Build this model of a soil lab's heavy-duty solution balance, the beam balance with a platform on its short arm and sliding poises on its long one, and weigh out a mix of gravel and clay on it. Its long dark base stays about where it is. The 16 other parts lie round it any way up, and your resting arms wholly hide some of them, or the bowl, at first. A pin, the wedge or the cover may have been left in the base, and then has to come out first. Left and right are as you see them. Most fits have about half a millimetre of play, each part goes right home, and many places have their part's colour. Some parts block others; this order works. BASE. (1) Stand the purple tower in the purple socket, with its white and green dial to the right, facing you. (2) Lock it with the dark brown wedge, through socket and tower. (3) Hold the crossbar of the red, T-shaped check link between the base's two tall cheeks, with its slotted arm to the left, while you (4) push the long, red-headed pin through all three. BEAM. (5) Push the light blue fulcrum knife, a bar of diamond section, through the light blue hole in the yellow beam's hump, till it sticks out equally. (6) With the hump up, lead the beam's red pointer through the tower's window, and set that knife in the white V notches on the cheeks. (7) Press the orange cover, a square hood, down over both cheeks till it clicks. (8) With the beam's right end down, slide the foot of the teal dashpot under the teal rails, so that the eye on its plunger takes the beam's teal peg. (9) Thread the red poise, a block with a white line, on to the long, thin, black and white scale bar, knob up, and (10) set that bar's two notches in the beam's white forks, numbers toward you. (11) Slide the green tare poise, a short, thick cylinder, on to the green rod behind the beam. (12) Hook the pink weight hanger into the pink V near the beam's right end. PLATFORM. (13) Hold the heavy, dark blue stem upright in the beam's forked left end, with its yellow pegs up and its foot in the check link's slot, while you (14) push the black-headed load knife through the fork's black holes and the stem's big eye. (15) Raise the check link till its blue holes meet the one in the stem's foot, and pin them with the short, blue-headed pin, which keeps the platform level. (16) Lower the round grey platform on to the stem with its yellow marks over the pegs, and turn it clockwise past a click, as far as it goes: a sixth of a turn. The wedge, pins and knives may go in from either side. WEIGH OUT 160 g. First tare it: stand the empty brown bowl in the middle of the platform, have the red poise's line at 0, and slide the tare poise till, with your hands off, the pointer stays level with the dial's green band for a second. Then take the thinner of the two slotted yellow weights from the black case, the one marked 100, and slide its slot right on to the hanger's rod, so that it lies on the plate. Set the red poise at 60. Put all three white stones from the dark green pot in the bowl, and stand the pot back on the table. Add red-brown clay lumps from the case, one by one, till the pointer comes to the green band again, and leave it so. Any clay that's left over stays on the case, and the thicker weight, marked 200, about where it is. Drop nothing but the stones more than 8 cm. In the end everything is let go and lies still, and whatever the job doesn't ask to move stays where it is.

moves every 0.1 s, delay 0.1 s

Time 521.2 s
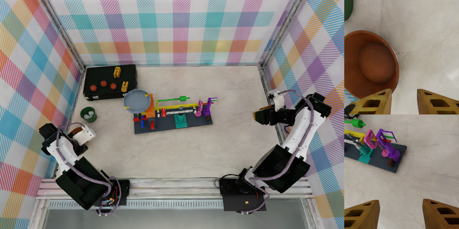C561 R588684356445564554582526552042 L392724334498592538569529434024

L497504507503499503500
L498502506504499503500
L499499506504499502500
L499498506504499502500
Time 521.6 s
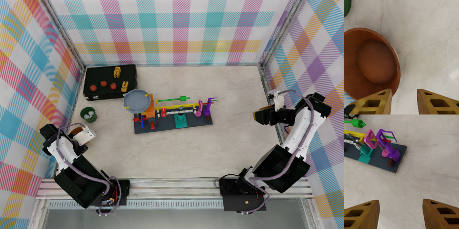C561 R588684356445564554582526552042 L391726334496592538569530434024

L500498505503500502500
L501498505503500501500
L501498505503500501500
L501498504503499501500
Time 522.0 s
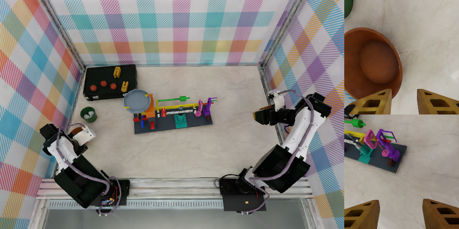C561 R588684356445564554582526552042 L391726335496592539569531434024

L501498503
L501497503
L501496503
L501497502
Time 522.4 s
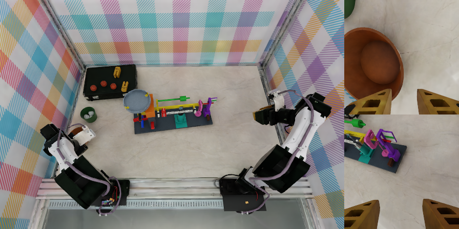C561 R588684356445564554582526552042 L390726335495591540569532436024

L501499501
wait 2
L501501501
L501503502
L501506503
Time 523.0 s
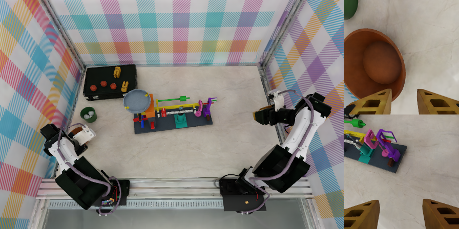C561 R588684356445564554582526552042 L390726335494591541569533436024

L501507504
L500508504
L499509505
L499510504
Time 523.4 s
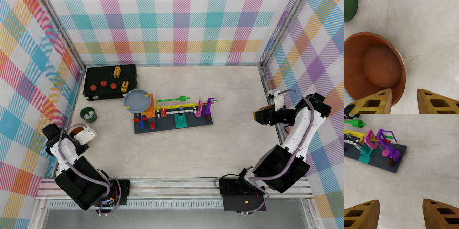C561 R588684356445564554582526552042 L391727336494591542569534436024

L499511504
L499510504
L499510504
L498510504
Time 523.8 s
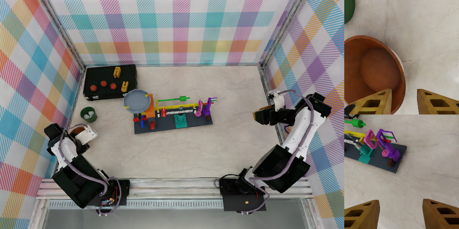C561 R588684356445564554582526552042 L391729338495591542569534436024

L498511503
L497511503
L497511503
L497511503
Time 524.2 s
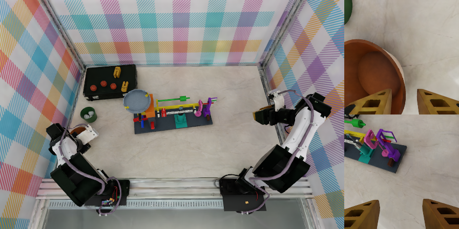C561 R588684356445564554582526552042 L391732339495590542569534436024

L497511502
L497511502
L496511502
L497509501
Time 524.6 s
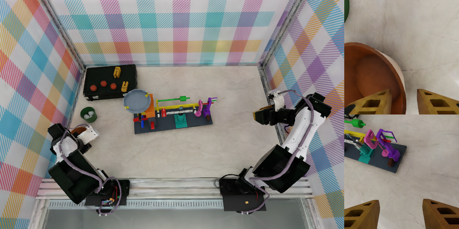C561 R588684356445564554582526552042 L391734340496590543569534436024

L497506500
L497504499
L497504498
L497505498
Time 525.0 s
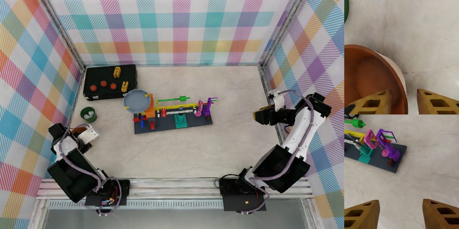C561 R588684356445564554582526552042 L391735341495590543569534436024

L498505498497499500500
L498504498
L498502498
L498500499
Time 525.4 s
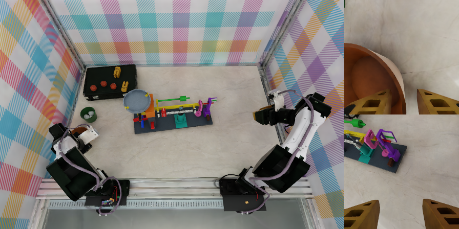C561 R588684356445564554582526552042 L391736340496591541570533436024

hold
hold
hold
L499499501500500500476
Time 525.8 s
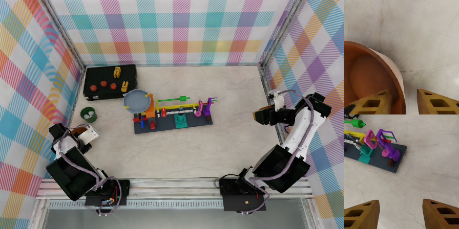C561 R588684356445564554582526552042 L391736340495591541570532436024

L499499501501500500476
L500499501500500500492
hold
hold
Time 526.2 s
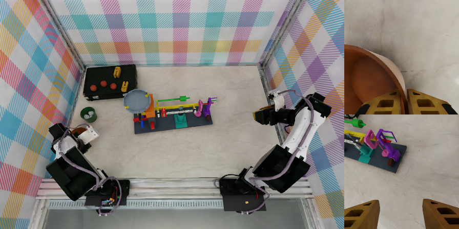C561 R588684356445564554582526552042 L390736340495591541569533436005

hold
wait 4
L500492500
L500485500
L501474500
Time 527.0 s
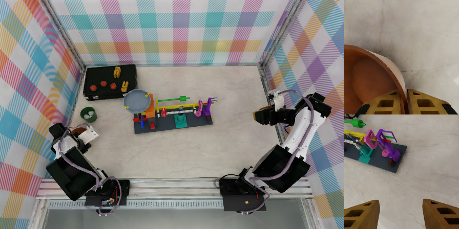C561 R588684356445564554582526552042 L391736340495592540570532436005

L502466501
L510460502502501501496
L517460502501502501496
R494501502500501499500 L525461501500503500496
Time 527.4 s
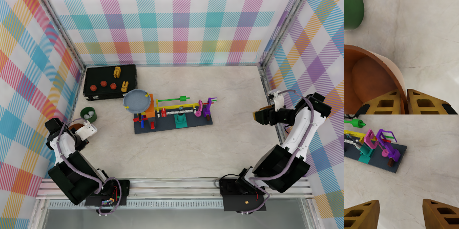C561 R588684356445564554582526552042 L391726342495591541569533436005

R488502504499501498500 L527463500499503499496
R487503504499501498500 L521471498
R483504503498502497500 L521471498499501499496
R483506504497504496500 L523469498499501500496
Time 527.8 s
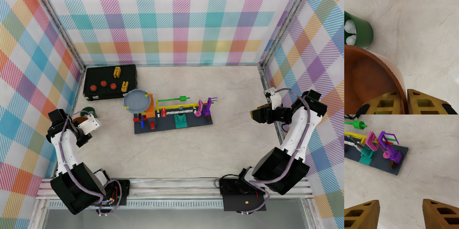C561 R585684357445565553581526552042 L399715344498591542566533432005

R481507506496505496500 L526463501499503501496
R478508509496507495500 L525459502500502501496
R476509512495508494500 L524460501500501501496
R475509513495509493500 L524462499500501500496
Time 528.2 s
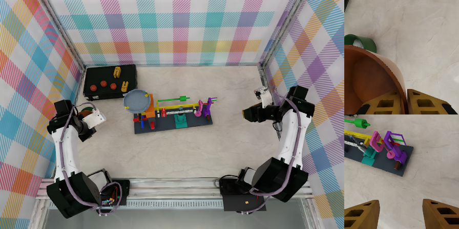C561 R576685358447569550582526551042 L408704347500591541561533428005

R486506512497510494500 L517474497
R486507514497511494500 L516474497499500500496
R481508516497512493500 L518472498
R471508518496511492500 L522465502499501501496
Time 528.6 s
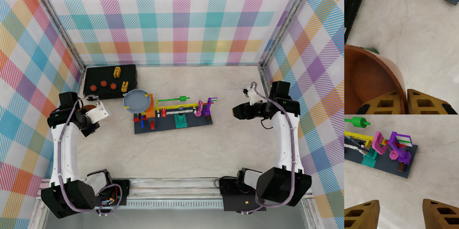C561 R565687361453575547585525546042 L416694348502591541559532426005

R482506516498511494500 L515474501
R485506519498513493500 L515477500499500501496
R483506523498514493500 L518478500498501501496
R472506525498512492500 L525470504499503501496
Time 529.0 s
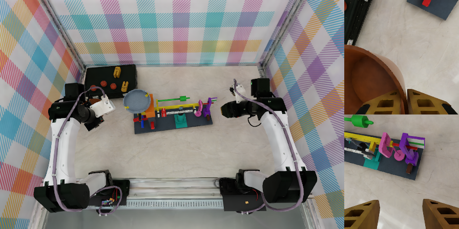C561 R555691363460581543589523540042 L424685350504591540555531423005

R481498523501511494500 L516476503
R483494526503512493500 L519482503500500501496
R480494527503513493500 L523486503499501501496
R470496529502512492500 L533484507500503501496
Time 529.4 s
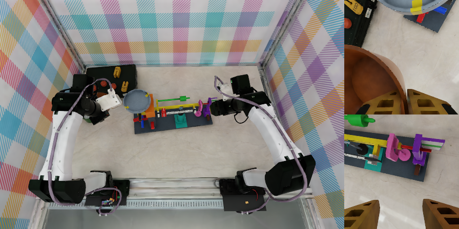C561 R547693366466585540591520535042 L431678352506591540552531421005

R478497524502510494500 L521487506
R481497524502511494500 L521490507501500501496
R479496523502512494500 L524491508501501501496
R471498524500511492500 L534490512501504501496
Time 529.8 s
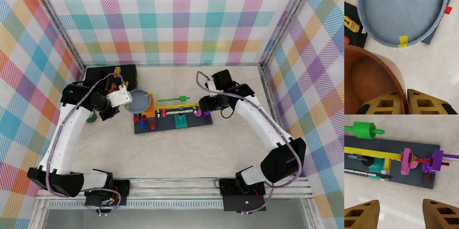C561 R537694371472588538594517530042 L442675354509592538548530417005

R478501516499509493500 L525492510
R481503514498510492500 L522493510502501501496
R480504514497511491500 L524492510502501501496
R472502517497511491500 L531490511503503501496
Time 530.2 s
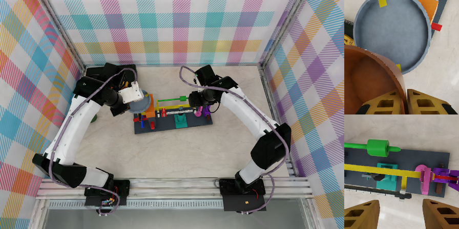C561 R526694376478590537596513525042 L453674357512592537543529414005

R481504511498509492500 L521493510502502501496
R489508508497509492500 L514495508502501501496
R494508508498508492500 L510496507502500502496
R490507511499507492500 L513495507503501501496
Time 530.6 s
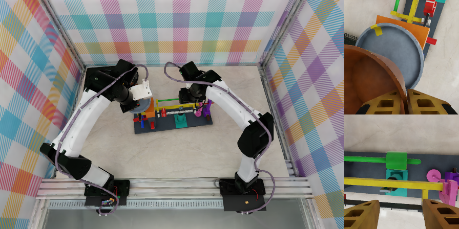C561 R517696380483593534597510520042 L461672360513592536539529412005

R491509509499506492500 L511496507502501501496
R497511506500505493500 L506500506
R504511506501504494500 L503503506503500501496
R507510506502504495500 L502505505503500501496
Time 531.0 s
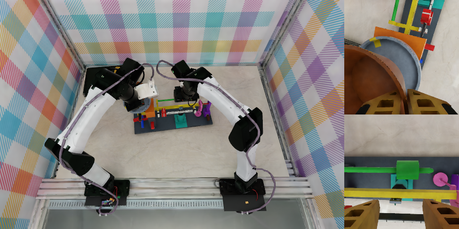C561 R512698382487594532598508516042 L466672361514592535537528412005

R506511507502503495500 L502506505503500501496
R506511506502503495500 L501507507504500501496
R506511506502503495500 L501507508505500500496
R506511506502503495500 L500507508505500500496
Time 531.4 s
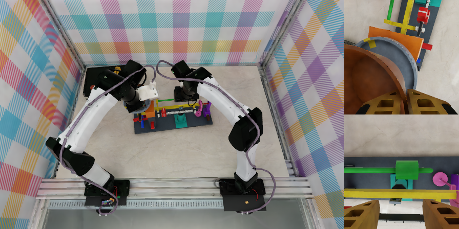C561 R512698382487594532598508516042 L466676360512594533536527411005

R506510507502503495500 L500503507506500499496
R506510507502502495500 L500497507507500498496
R506510506502502495500 L499494507507499498496
R505509506502502496500 L499492506507500498496
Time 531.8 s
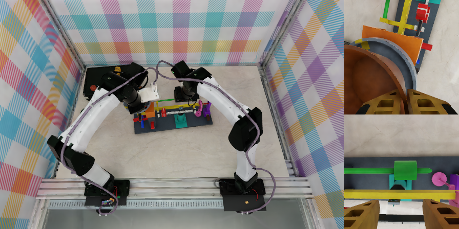C561 R513699382489594532599507515042 L466679361512594532536526410005

R503505505501502497500 L498492505507500498496
R501501504 L498492505506500499496
R499499502 L498492504506500499496
R499496501 L499494504504500500496
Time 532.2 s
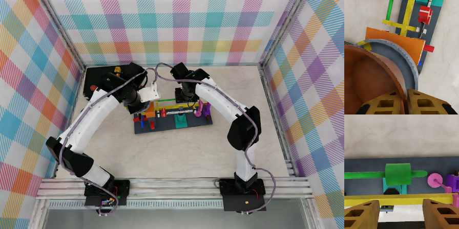C561 R514702383493594532599503514042 L466678361513593535536528411005

R498495501 L499497503
R498495501
R498495501
R498495501
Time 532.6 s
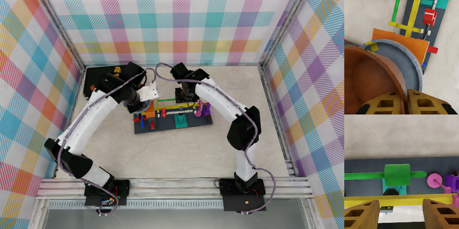C561 R514702384493594533599502513042 L466677362513592538537531412005

R499497500
hold
hold
hold
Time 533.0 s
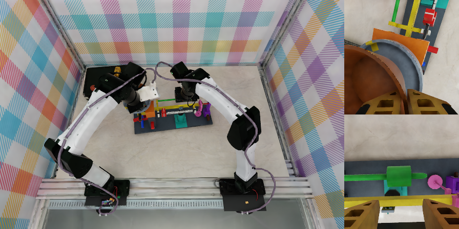C561 R514701384493594534599503513042 L466677362513592538537531412005

L500503500
L500504500
L500506501
L500508501500499500496
L500508501
L500507501502499500496
L500502501
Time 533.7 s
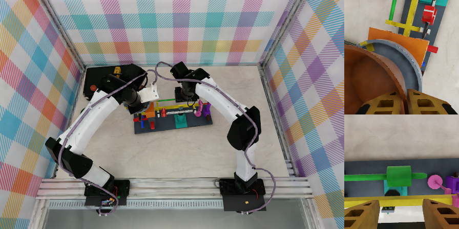C561 R514701384493594534599503513042 L466680362512592537536530412005

hold
L500496500
L500497500
L500498499
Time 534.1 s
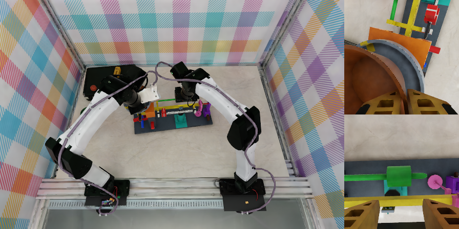C561 R514701384493594534599503513042 L466680363512592538536532412005

L500499499
hold
hold
hold
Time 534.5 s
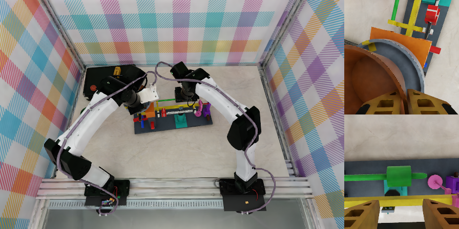C561 R514701384493594534599503513042 L466680363512591539537533413005

hold
L501501499
L501502499
L501503499
L500504500
L500504500
L500504501
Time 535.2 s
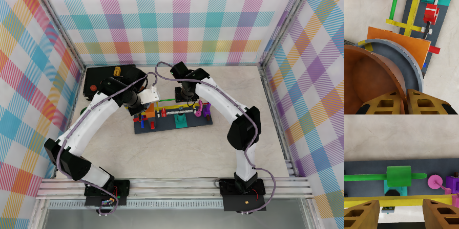C561 R514701384493594534599503513042 L466682362512592539537532413005

L501503501
L501503501
L501503501
L501504500
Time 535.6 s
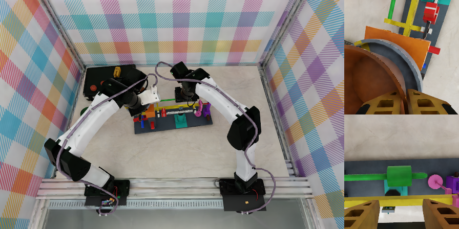C561 R514701384492594534599503513042 L466683362512591539537532413005

L501502500
L501502500
L501502500
L501502500
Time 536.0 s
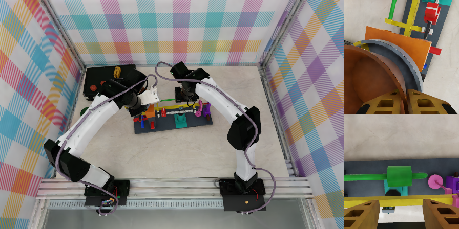C561 R514701384492594534599503513042 L466683363512591540537533413005

L501502500
L501502500
L501502499
L500502499
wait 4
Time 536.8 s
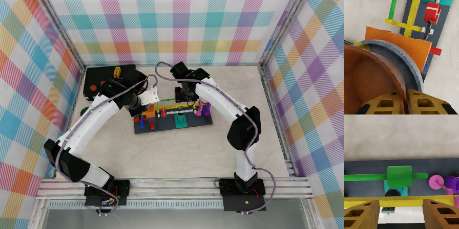C561 R514701384492594534599503513043 L466683363512591540537533413005

hold
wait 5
L500501500499500501515
L500500500499500501515
L499494497499500501512
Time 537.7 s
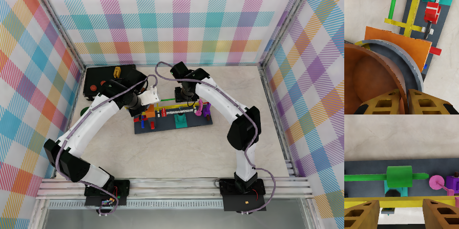C561 R514701384492594534599503513043 L466683363512591540537533413012

L498488494
L497479491
L497472489
L491467488500499498529
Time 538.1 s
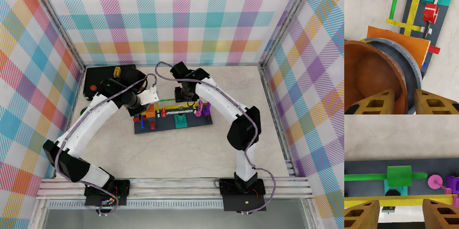C561 R514701384492594534599503513043 L466680362512591540537533413018

L485466488500497497529
L473460493503494492515
L463452497507491488500
L458461504511490485500
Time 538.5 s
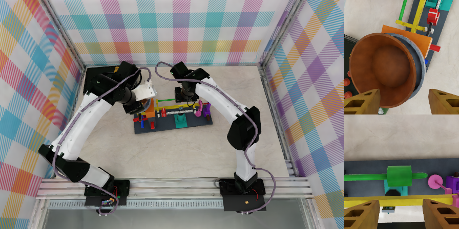C561 R514701384492594534599503513043 L462670361514589544542535416047

L461472509512492484500
L477486510510497487500
L483499521510498488500
L486506530511499488500
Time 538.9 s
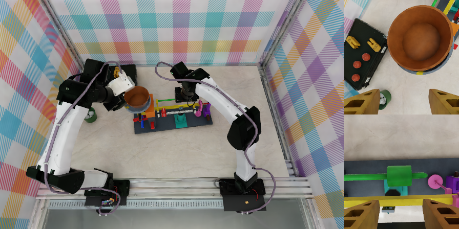C561 R514701384492594533599503513043 L447662362518582555558536427047

L481508534513497488500
L479503536517497487500
L480499537519498487500
L480496538520497488500
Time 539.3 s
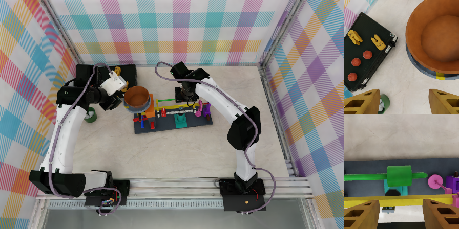C561 R514701384492594533599503513043 L438671369521578560568532434047

L482498539520497488500
L483502539520496488500
L484503536519495488500
L487505535518493487500
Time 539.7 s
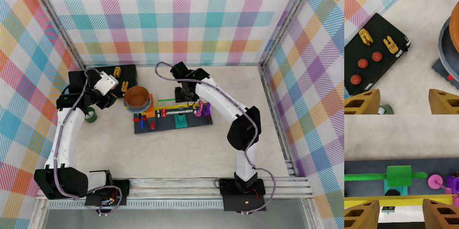C561 R514701384492594533599503513043 L430679377522569569576531443047

L490506535517492487500
L491509535516491487500
L492513535515490487500
L493518535514489487500
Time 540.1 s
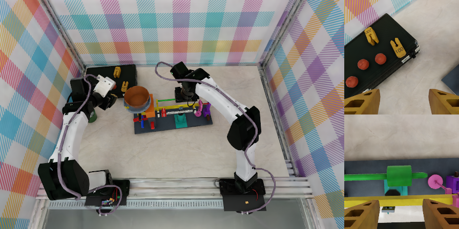C561 R514701384492594533599503513043 L427688384522561576584527454047

L493523535512489486500
L494522535512488487500
L495521536513486487500
L496519534513486488500
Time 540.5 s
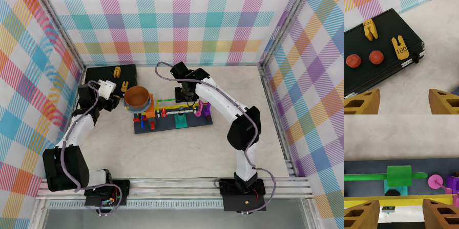C561 R514701384492594533599503513043 L426701390521556581592517465047

L501516533513486489500
L505511532513487490500
L506506529513487492500
L504502526512488493500
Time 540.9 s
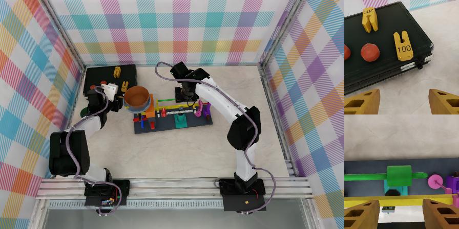C561 R514701384492594533599503513043 L428712397516551584597508476047

L500496520511491495500
L499496517509492496500
L500498515508493496500
L502501514507494497500
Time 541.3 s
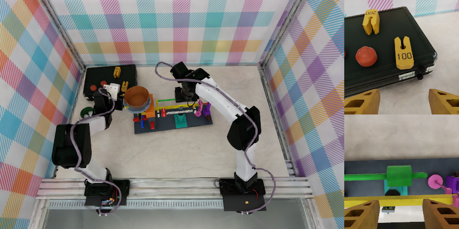C561 R514701384492594533599503513043 L429714401512546588599504484047

L502504512506495497500
L501503511505495498500
L501502511505495498500
L501502510505495498500
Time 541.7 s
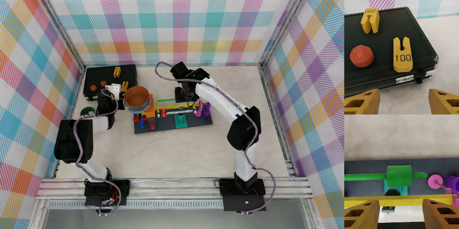C561 R514701384492594533599503513043 L431717403510544589599501488047

L501501509505496498500
L499499508505496499500
L498498507505497499500
L498497506504498500500
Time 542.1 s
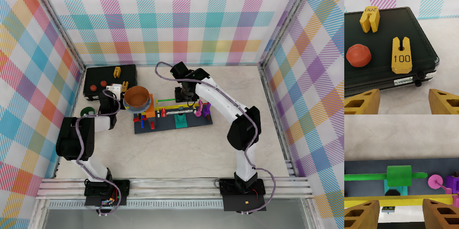C561 R514701384492594533599503513043 L431718404509542590600500491047

L499498505504498500500
L499499505503499500500
L499499505503499500500
L499499504
